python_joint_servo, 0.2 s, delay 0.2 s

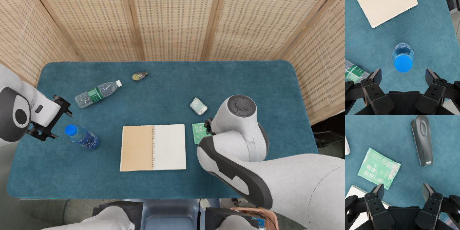R joints 21 -12 -5 -161 -3 149 25, 353 -146 121, -1 -1 -100, -79 -62 1, 66. L joints 12 -31 13 -153 8 122 84, 332 410 261, 0 0 -100, -94 34 0, 76. Camera 150 15 867, 37 2 -93, 7 -100 0
right.servo_j([0.375, -0.204, -0.093, -2.816, -0.047, 2.603, 0.444])
right.gripper.move(0.066)
left.servo_j([0.211, -0.534, 0.229, -2.665, 0.140, 2.137, 1.471])
left.gripper.move(0.076)

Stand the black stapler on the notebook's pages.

right.servo_j([0.316, -0.240, -0.244, -2.862, -0.114, 2.627, 0.084])
